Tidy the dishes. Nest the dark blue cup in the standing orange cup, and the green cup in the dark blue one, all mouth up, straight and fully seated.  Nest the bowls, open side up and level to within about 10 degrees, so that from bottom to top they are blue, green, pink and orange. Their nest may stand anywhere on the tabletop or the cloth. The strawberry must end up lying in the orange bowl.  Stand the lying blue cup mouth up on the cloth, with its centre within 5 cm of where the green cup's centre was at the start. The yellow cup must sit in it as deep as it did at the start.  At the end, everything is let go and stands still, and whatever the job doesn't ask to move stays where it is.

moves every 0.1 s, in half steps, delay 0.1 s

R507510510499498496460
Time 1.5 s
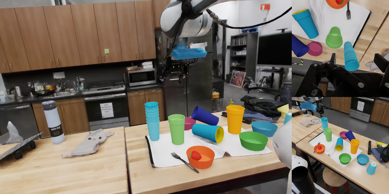C515 R525542436488597521409498458088e593473319

R512520520498494493460
R525538538494488486460
R536550554493482479460
R542556568491476472468
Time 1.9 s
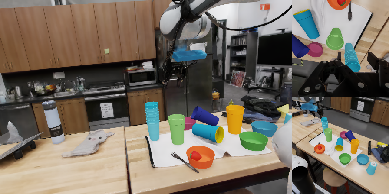C515 R527545437491598519410500456059e592472321

R544558576488474469478
R543556577487474468488
R541554576487474468500
R541552576488474469500
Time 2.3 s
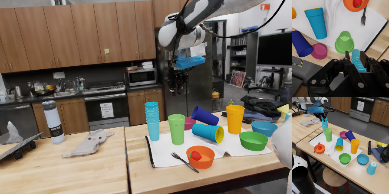C515 R533555445503599514416510446031e588472332

R541552576487474471500
R544552576485472469500
R544550576487472468500
R543550577487474468500
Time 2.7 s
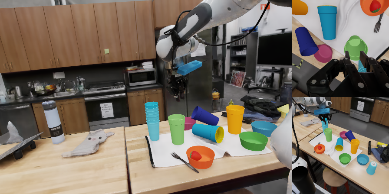C515 R539564454516598510426518435031e583474345

R543552577487474468500
R543552577487474468500
R543552577485474469500
R543552577487474471500
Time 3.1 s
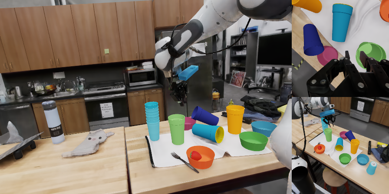C515 R545574463530595507438525426031e579478357

R543550577487474471500
R543550577488474469500
R543550577487474468500
R541550578487474468500
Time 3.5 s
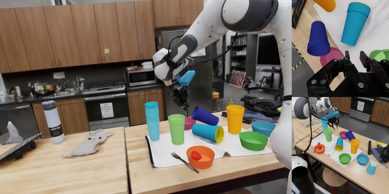C515 R551583472542590506452528417031e576484368

R538548576488476469500
R528534560490482476500
R522526552493486479500
R519516546494486480500
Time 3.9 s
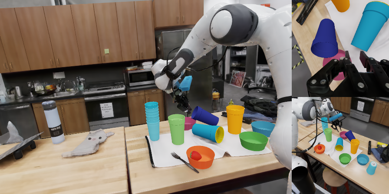C515 R556591481553585506464529411031e572491377

R518512542495486482500
R516510538494488483500
R513506532497490486500
R512502528497492489500
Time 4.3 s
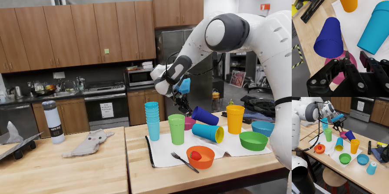C515 R559595485557581507471529409031e571495382

R510500527497494489500
R510498524498494490500
R510500524498494490500
R510500524498494490500
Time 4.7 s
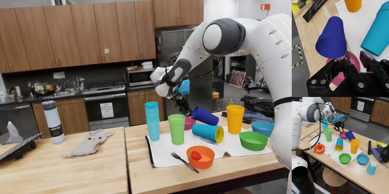C515 R560597488560580508474528408031e570497384

R509498520497496492500
R506494517498496493500
R504492513498498493500
R503488511500498494500
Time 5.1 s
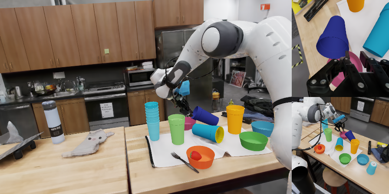C515 R561599489561579508476528407031e569499385

R503488511500498494500
R504488510500498494500
R503490508
R503494506
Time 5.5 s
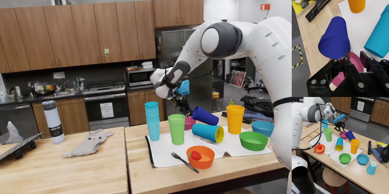C515 R561598490562578508477528407031e569499385

R500498503
hold
hold
hold
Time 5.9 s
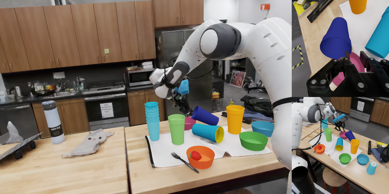C515 R561597490563578509477528407031e568500385

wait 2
R510510501
R518520501
R528532502
R533542504
R531546505
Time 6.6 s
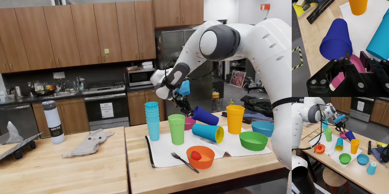C515 R563599491564577508477528407031e568501386

R527544504503498506500
R523538502503498506500
R518532501504498507500
R511524500504498507468
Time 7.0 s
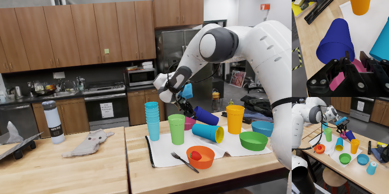C515 R568604491564576507478528407031e569502388

R506518500504498507468
R503512500503498506471
R501510499503500506482
R501510499503500506492
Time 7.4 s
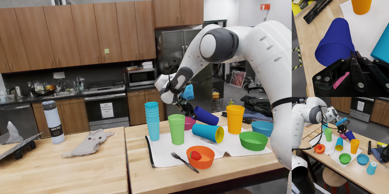C515 R569606492564576508478528406005e569502388

R501510499503500506500
R501496499503500506500
R501480496503500506500
R500444494506504508496
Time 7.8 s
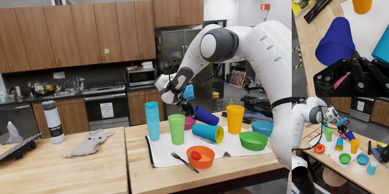C515 R569606492563577508478528407003e570502388

R500410492507508513496
R498380487513516521496
R497366480515524531496
R502362472518530536496
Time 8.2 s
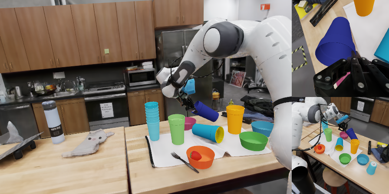C515 R569595494559580511473532409003e572497384

R505364469521532539496
R512372462521534539496
R515378459522534541496
R522390454522534541496
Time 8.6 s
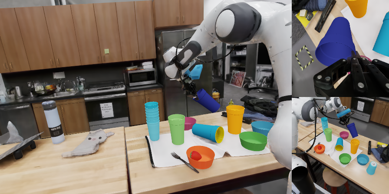C515 R572575493546588512455535418003e578488375

R530398451523534542496
R539414445523534542496
R544426443523534542496
R550440440522534541496
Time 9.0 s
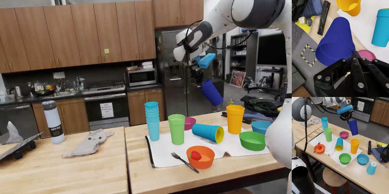C515 R577560490531594517437534430003e585480363

R552448437522534541496
R555456434523534542496
R557462432523534542496
R561470431523534542496
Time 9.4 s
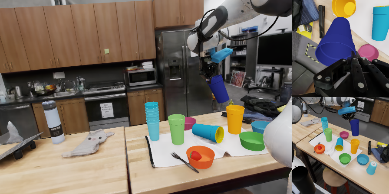C515 R587552484516596525421527445003e590475350

R557476432523532539496
R537484444518524531496
R527490451513520527496
R519494460513516524496
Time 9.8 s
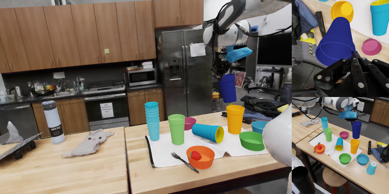C515 R598548477505594533410519461003e593473338

R518498467512514522496
R518498470512512520496
R514496474507508515496
R508496477506506514496
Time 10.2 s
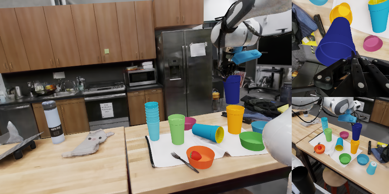C515 R602549473500592538406513469003e594472332

R504496482506504511496
R504498484504502510496
R507500484504500510496
R507500484504500510496
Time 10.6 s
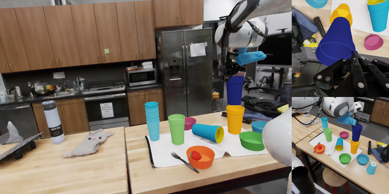C515 R605549471498592540404510473003e595472329

R504498487504500507496
R498494490504498507496
R493492493503498506496
R490492496503496506496
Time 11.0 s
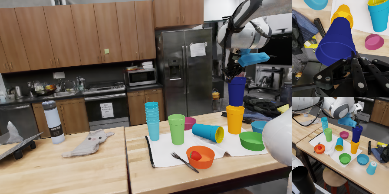C515 R607550470497591541404508474003e595472327

R491492497
R491494497
R493494496
R494496497
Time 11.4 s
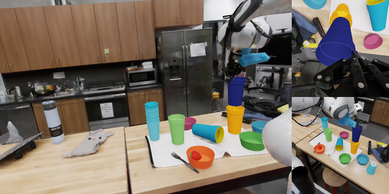C515 R606549470495591542404507473003e595472327

R497498497
hold
hold
hold
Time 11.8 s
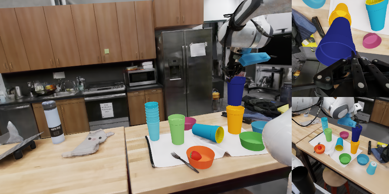C515 R606549469494590542404506473003e595472326

hold
R501516504499500499496
R503532508499500496496
R504560510
R504582513498500493496
R504598513497500494496
R503604511
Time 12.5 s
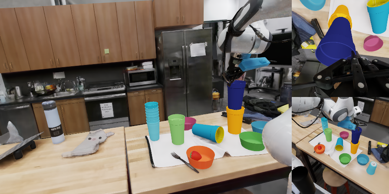C515 R606556469495591542404507473003e595472328

R502602510
R499600510
R499590510
R496580510
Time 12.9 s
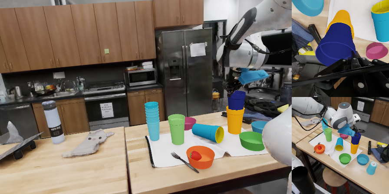C515 R607571469496591541404508473003e595472334

R497566511
R496554510
R496542510
R496536510
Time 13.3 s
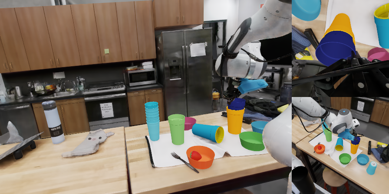C515 R607581469496591541404508473003e595473340

R496524510501500499528
R496518510501500499528
R496512510500500500526
R496510507500500500516
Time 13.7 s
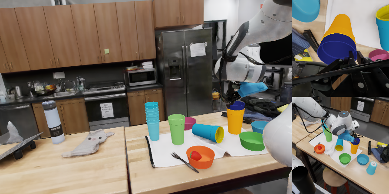C515 R607584470497591541404509473020e595473342

R496498507500500500506
R496486504
R496464501
R496442499
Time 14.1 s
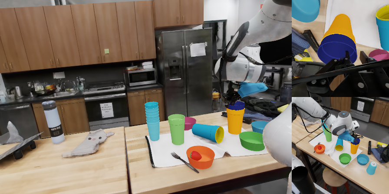C515 R607583470497591542404509473031e595473341

R496436496
R497440492
R500460492
R504480493493504499500
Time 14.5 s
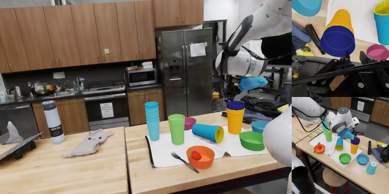C515 R606575470496590544405509472031e595473337

R504494496493504499500
R506500497493504499500
R506500497493504499500
R504500499493504499500
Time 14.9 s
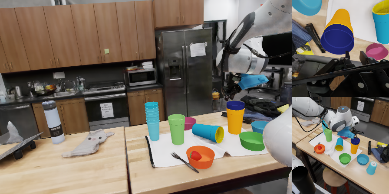C515 R606574469495590544405509471031e595472335

R506500500496504499500
R503498503
hold
hold
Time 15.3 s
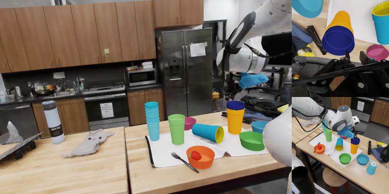C515 R606573469497591542404509473031e595472335

hold
hold
hold
hold
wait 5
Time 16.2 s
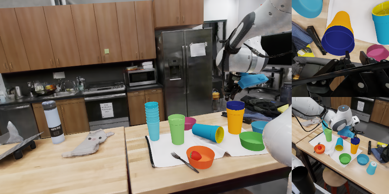C515 R606574469497591541404509473031e595472335

hold
R486492497497502500500
R472486495496502501500
R446482490489506503500
R428480483485508505500
R415484479482510505500
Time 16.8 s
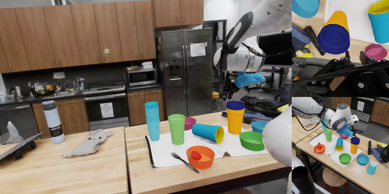C515 R602573469497592539404507474031e594472335

R410490475480510506500
R409500474480512506500
R410506472480512506500
R409512476480512506500
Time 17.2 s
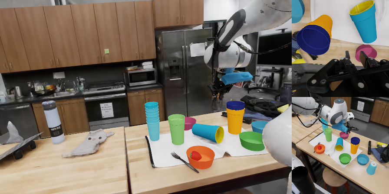C515 R588572466496595530402502479031e592472336

R408518478480510506500
R406520482479510505500
R405522484479510505500
R404522485477512506500
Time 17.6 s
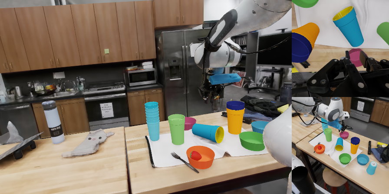C515 R575574463495598521401498485031e591473338

R404522485477512506500
R402520484479512507500
R404516485479510507500
R425510489485508507500
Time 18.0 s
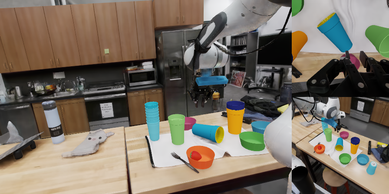C515 R562578460495599512401496491031e588473342

R432508490486508509500
R440506490487508507500
R443504487487506507500
R446502487487506507500
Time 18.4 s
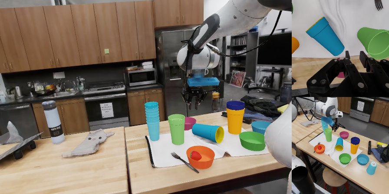C515 R554579459494600506400494495031e587474346

R453500488490504507500
R457500490492504506500
R462500491493502507500
R462500488493502507500
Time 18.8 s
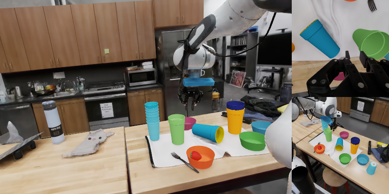C515 R549580459493600503400493497031e586475348

R462500488493502507500
R463500487493502504500
R467498488494502506500
R473498491496502504500
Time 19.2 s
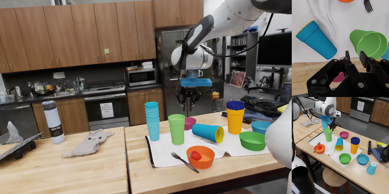C515 R546580458492600502400492498031e585475349

R479498491496500504500
R483498492496500504500
R483498492496500504500
R484498490496500504500
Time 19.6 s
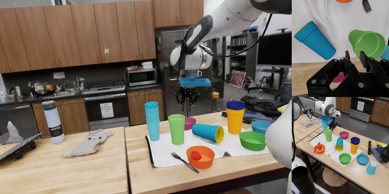C515 R545580458492600501400492498031e585475350

R486498492
R491498495
hold
hold
